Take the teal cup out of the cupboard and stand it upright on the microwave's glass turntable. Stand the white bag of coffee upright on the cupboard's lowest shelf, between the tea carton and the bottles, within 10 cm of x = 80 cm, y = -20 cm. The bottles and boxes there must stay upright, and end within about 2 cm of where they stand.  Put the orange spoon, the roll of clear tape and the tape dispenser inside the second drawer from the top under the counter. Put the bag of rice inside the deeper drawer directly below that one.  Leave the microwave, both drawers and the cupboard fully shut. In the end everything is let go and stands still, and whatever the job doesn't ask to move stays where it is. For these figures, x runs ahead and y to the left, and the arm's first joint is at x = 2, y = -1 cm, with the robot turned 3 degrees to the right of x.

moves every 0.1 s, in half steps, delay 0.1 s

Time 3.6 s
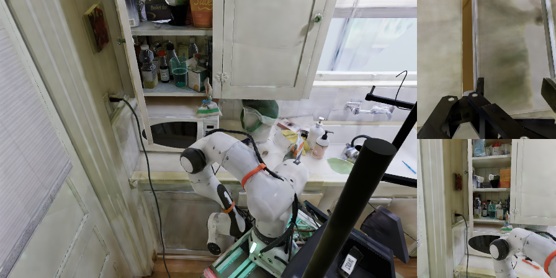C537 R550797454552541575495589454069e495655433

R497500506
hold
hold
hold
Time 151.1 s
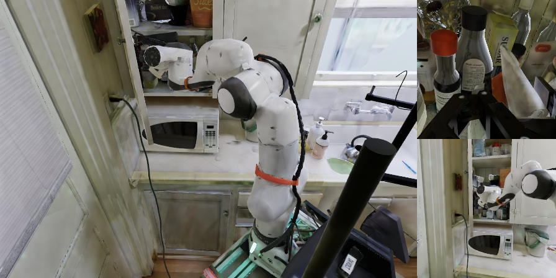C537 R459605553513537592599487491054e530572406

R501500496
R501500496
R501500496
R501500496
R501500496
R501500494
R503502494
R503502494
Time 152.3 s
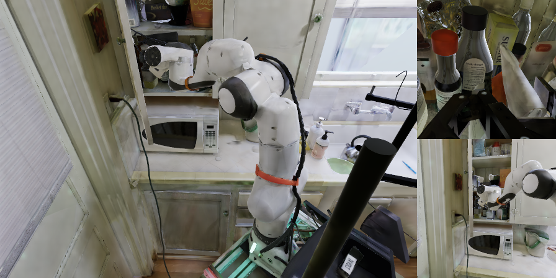C537 R459606552512538592599487492054e530572406

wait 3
R501496492
R501494482500498500500
R503488456500494500500
R505482432500492500500
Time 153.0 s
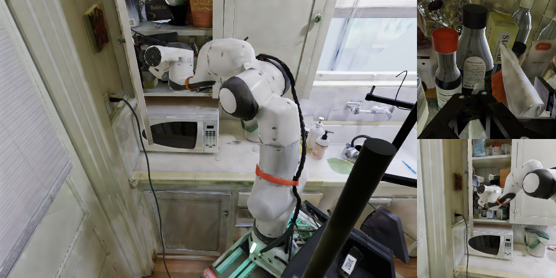C537 R459605550511538592599488493054e532571404

R509478394499486504500
R513476364499480508500
R521480327498476514500
R529486300497472518500
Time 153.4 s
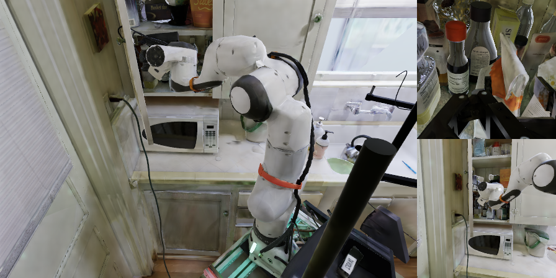C537 R458603538503540592600491500054e539567396

R547500289496474515460
R560510289496478512460
R573522297495482505460
R578528304496486501460
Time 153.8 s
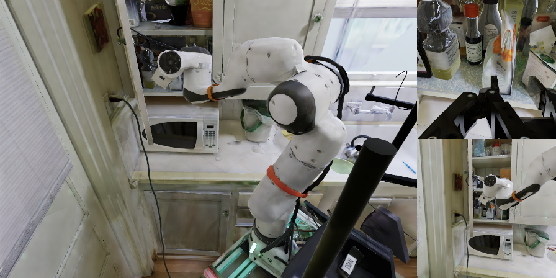C537 R461601510488542590599499513036e558564378

R567534306496488499468
R557538306496492499478
R539540306494494497488
R523540305495496495500
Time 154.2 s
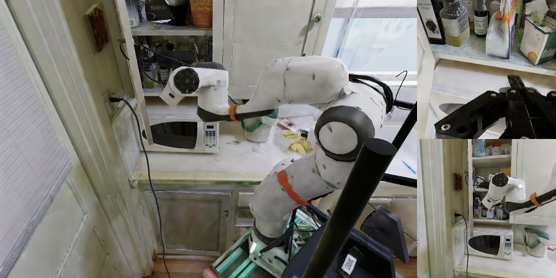C537 R467605481481543588598502521001e578569362

R506538311497496495500
R493534315
R475532322496498497500
R463530326
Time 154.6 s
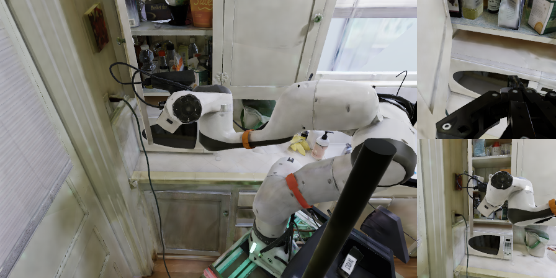C537 R465612448477545586597500525000e591576354

R437526346
R414524365496508499500
R377520406498518500500
R342518439496526497500
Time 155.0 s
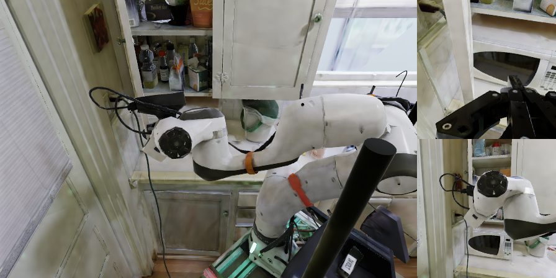C537 R458616427476544587597501526000e590577353

R334518498494530497500e269412577
R339522547494532497500
R363518596496530499500
R386512620498528500500
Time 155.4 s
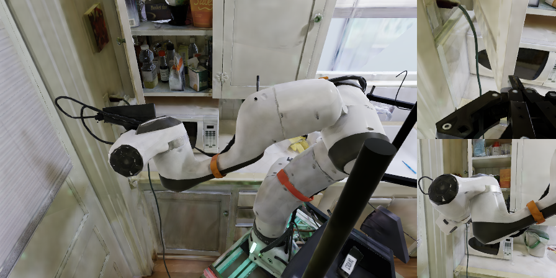C537 R438621425487544589599500514000e565567360

R415504604500522500500
R437494579502516500500
R457486544504510501500
R472480522504508501500
